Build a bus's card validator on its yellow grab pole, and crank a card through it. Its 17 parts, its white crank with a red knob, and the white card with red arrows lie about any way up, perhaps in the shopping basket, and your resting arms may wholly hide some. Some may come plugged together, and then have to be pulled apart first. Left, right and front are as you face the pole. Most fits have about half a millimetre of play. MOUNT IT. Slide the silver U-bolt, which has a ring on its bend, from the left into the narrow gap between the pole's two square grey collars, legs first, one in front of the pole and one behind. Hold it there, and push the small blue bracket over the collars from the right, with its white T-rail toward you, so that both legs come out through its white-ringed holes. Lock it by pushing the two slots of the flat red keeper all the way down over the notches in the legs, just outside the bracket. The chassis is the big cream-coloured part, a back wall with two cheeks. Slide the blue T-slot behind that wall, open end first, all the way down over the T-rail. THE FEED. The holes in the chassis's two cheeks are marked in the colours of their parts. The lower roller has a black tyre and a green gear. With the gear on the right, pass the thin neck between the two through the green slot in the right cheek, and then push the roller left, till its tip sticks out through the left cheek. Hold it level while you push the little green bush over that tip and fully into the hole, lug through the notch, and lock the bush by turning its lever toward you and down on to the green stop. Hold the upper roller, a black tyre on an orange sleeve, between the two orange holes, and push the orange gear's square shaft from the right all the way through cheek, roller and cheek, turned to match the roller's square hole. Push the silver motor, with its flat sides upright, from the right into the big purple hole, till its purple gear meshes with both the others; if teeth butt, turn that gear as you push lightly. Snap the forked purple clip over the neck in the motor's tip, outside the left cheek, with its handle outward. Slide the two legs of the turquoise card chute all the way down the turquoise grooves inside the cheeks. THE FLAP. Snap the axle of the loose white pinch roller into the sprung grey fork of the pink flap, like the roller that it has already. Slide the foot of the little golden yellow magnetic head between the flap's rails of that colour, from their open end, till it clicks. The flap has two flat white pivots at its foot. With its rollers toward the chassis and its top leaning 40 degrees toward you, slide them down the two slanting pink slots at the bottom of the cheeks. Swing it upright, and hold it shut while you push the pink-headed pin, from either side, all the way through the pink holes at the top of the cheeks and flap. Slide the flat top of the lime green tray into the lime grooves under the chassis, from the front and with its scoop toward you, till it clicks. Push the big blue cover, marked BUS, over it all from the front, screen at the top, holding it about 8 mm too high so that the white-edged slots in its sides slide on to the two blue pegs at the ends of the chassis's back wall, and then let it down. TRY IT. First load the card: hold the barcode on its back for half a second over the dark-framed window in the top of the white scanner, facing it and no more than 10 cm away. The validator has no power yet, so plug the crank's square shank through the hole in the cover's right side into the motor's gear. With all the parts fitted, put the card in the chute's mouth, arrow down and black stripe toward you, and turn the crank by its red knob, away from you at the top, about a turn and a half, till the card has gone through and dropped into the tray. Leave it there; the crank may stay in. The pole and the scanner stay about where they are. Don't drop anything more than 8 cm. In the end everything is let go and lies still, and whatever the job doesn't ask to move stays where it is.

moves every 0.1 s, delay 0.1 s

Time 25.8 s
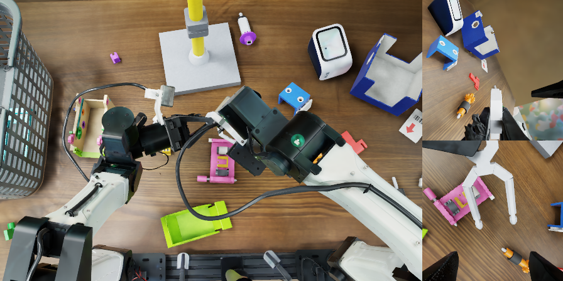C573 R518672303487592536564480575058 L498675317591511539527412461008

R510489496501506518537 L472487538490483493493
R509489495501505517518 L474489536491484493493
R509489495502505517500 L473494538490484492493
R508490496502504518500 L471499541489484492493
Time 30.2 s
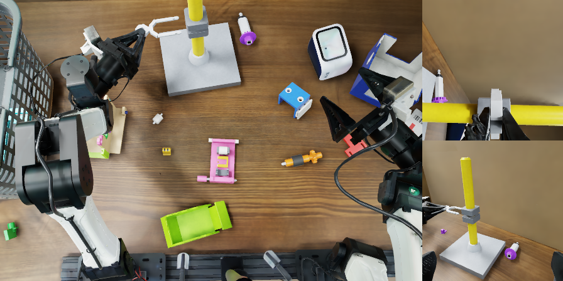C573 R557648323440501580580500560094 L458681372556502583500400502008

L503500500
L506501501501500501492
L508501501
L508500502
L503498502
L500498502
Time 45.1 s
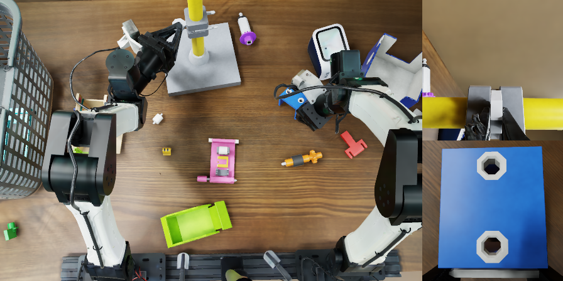C573 R558721337477595520572503570051 L479681376556501583501400501008

R485467539511514513490 L504501501
R480469542511516517490 L504501501
R478471541510517520490 L504501501
R476475539508517522490 L504501501
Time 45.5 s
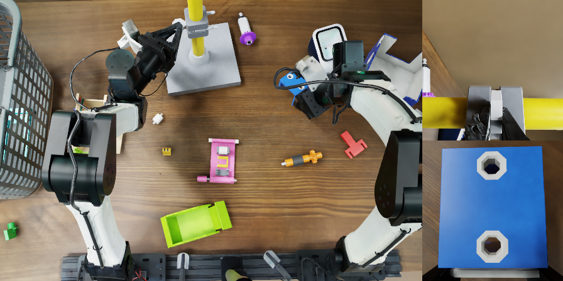C573 R555714347471589534581505558051 L479681376556501583501400501008

R476478537506516524490 L504501501
R476481535504516525490 L504501501
R476483533502514526490 L504501501
R475483532502513526490 L504501501
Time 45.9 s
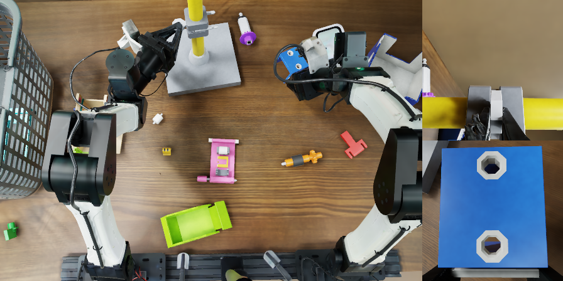C573 R550708358460579546588519544051 L479681376556501583501400501008

R475481531502512527490 L504501501
R475480529501511527490 L504501501
R475480527499510528490 L504501501
R475479527498508529490 L504501501
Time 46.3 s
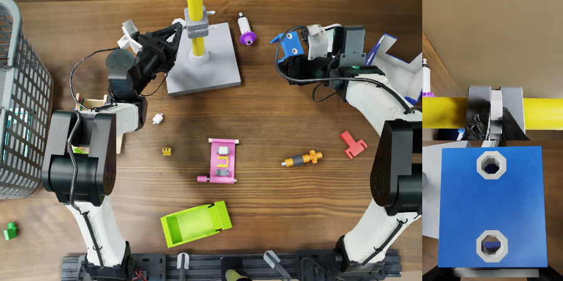C573 R545704367449567555586538533051 L479681376556501583501400501008

R475478525498507529490 L504501501
R475478523497505529490 L504501501
R475477519496503529490 L504500501
R476477518495502529490 L504501501
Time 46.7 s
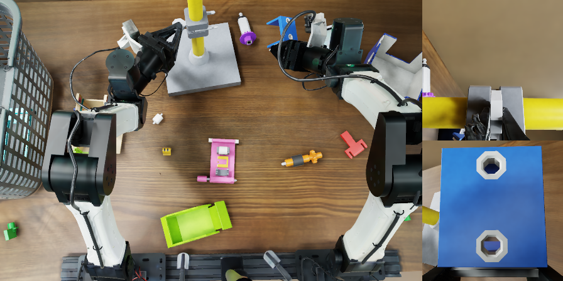C573 R539698374438552559575560526051 L479681376556501583501400501008

R476477515494500529490 L504501501
R476477513494499529490 L504501501
R476478510493497529490 L504501501
R476478507491495529490 L504501501
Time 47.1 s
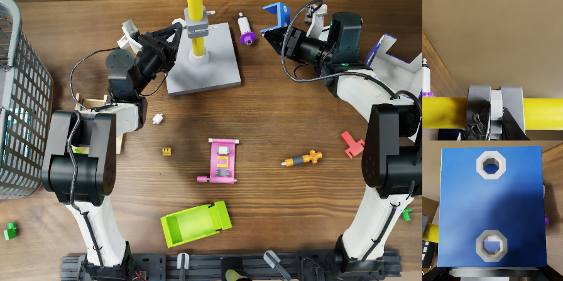C573 R534692379428535560557579522051 L479681376556501583501400501008

R477480504489493528490 L504501501
R477480501489491527490 L504501501
R476481498488490525490 L504501501
R476482495487488524490 L504501501
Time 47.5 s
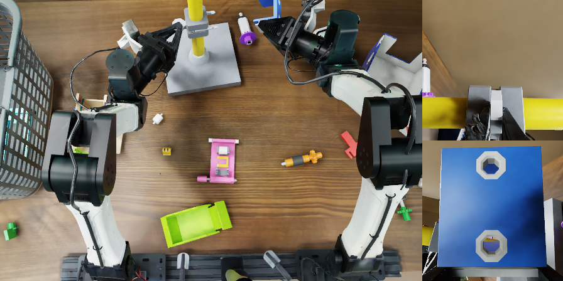C573 R528687380418518554532593518051 L479681376556501583501400501008

R474484491486486523490 L504501501
R474486489485485522490 L504501501
R473491488485486517490 L504501501
R475495488486488512490 L504500501
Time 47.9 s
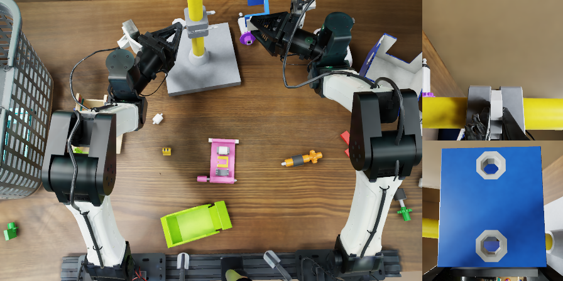C573 R520682378410505543509599509051 L479681376556501583501400501008

R478495491490490509490 L504501501
R484494494495493506490 L504501501
R487497498498496504490 L504501501
R489498500500498502490 L504501501
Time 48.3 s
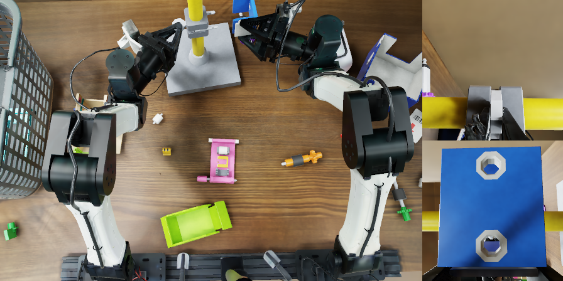C573 R514681374407502535502600500051 L479681376556501583501400501008

R489499501 L504501501
R490499502 L504500501
R490499502 L504501501
R491499503503500500490 L504501501
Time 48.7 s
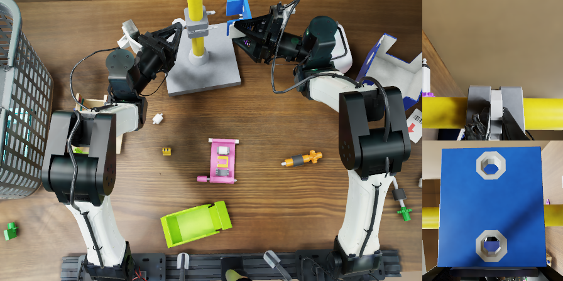C573 R510681373406501533501600498051 L479681376556501583501400501008

R493499504503501500490 L504501501
R496499505503501500490 L504500501
R499499506503502500490 L504501501
R500499507503502500490 L504501501
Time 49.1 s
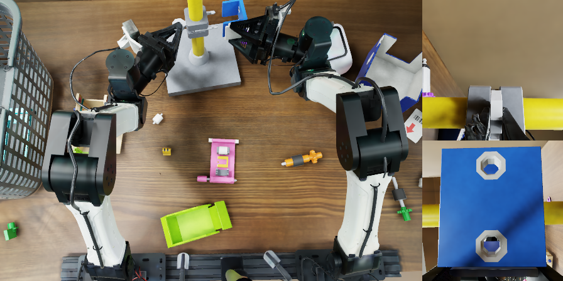C573 R509681372405501533501600498051 L479681376556501583501400501008

R500499506503502500490 L504501501
R500499506503501500490 L504501501
R500499505503501500490 L504501501
R500499504 L504500501
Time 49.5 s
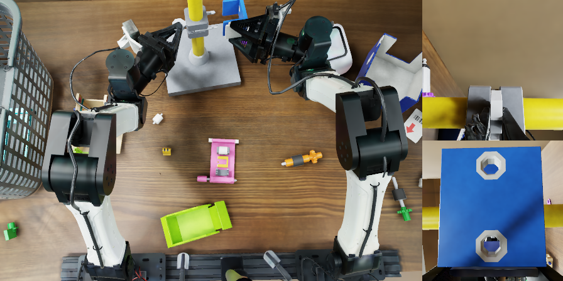C573 R509681373406501534501600499051 L479681376556501583501400501008

R500499502 L504501501
L504501501
L504501501
L504501501
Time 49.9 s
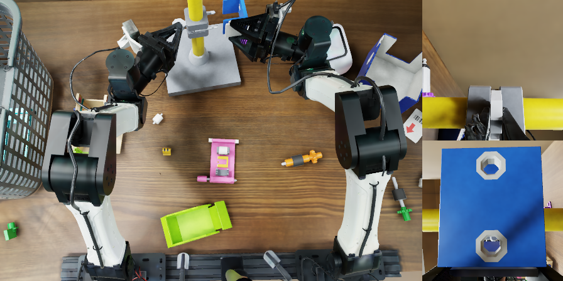C573 R509681374406501534501600500051 L479681376556501583501400501008

L504501501
L504501501
R496500498 L504501501
R493500496499499501490 L504501501
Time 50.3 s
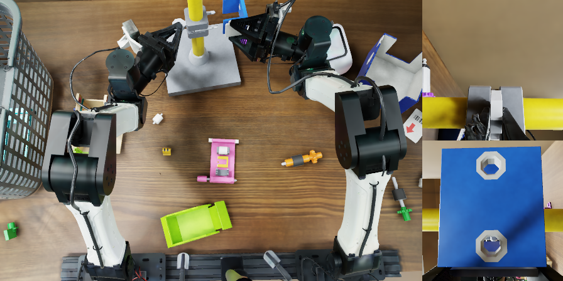C573 R509681374406500534501600501051 L479681376556501583501400501008

R490501495 L504501501
R489502494497499501490 L504501501
R493504496496500501490 L504501501
R494504497496500501490 L504501501
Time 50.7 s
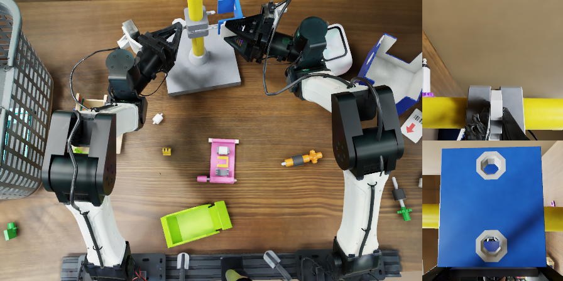C573 R505680373405499533500600503051 L479681376556501583501400501008

R494504497496501501490 L504501501
R494505497496500501490 L504501501
R492505497496501500490 L504501501
R490506497496501500490 L504501501
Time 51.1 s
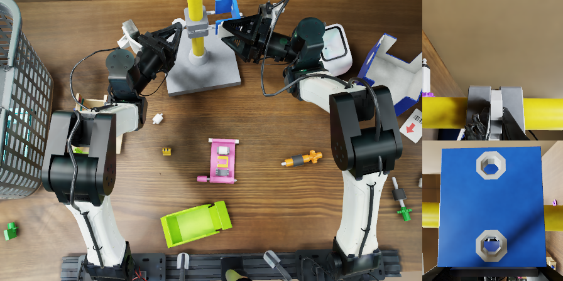C573 R504680373405499533500600503051 L479681376556501583501400501008

R489506497496501500490 L504501501
R492506498496501500490 L504501501
R499506499496501500490 L504501501
R502506500496501500490 L504501501
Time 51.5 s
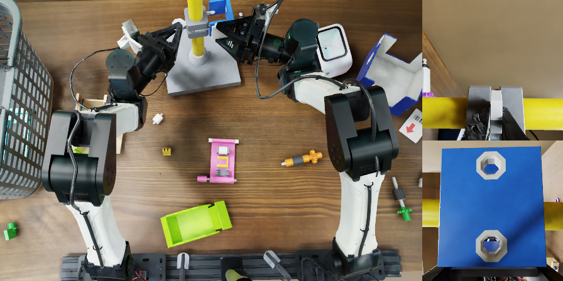C573 R501680372405499532500600503051 L479681376556501583501400501008

R502506500496501500490 L504501501
R502506500496501500490 L504501501
R502506500496501500490 L504501501
R502506499496500500490 L504501501
R502505499497500500490 L504501501
R502505499 L504501501
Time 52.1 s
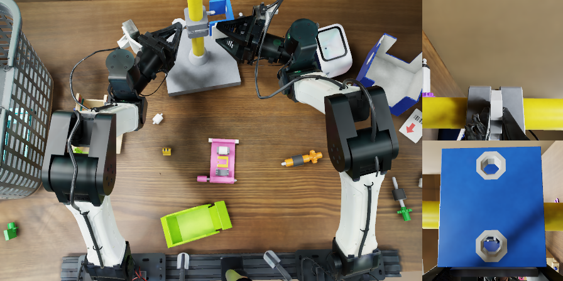C573 R501680372406499533500600502051 L479681376556501583501400501008

R502505499 L504501501
R502504499 L504501501
R501504499 L504501501
R501502500 L504501501
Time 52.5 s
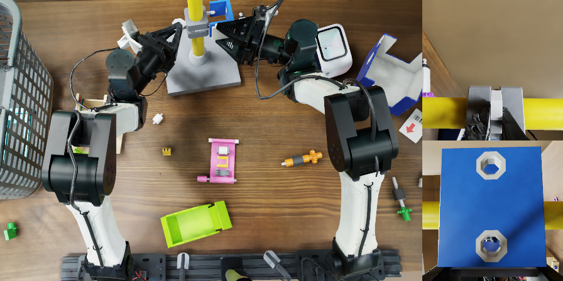C573 R501681372406500533500600500051 L479681376556501583501400501008

L504501501
L504500501
L504501501
R497500499 L504500501
R494500498 L504501501
R490499498 L504501501
R486499497 L504501501
R482499496 L504501501
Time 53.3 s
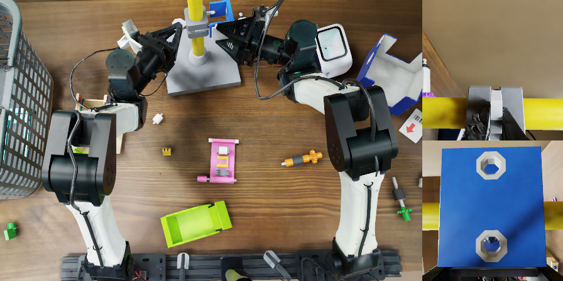C573 R500682372406500533500600499051 L479681376556501583501400501008

R480498495500499500490 L504501501
R485498497 L504500501
R487496498499500500490 L504501501
R487494498 L504501501
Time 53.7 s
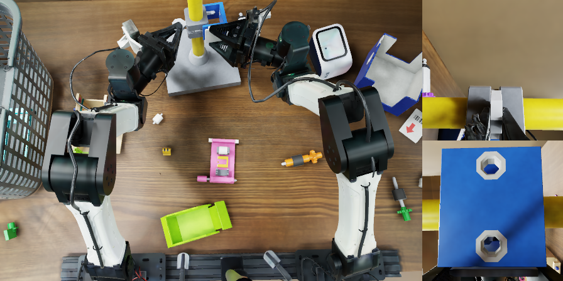C573 R497682371406501533500600497051 L479681376556501583501400501008

R487493498 L504500501
R485493497 L504501501
R482493497502499501490 L504501501
R482494497 L504501501
R480494496 L504501501
R478494496503499501490 L504501501
R478494496503499501490 L504501501
R479494496 L504501501
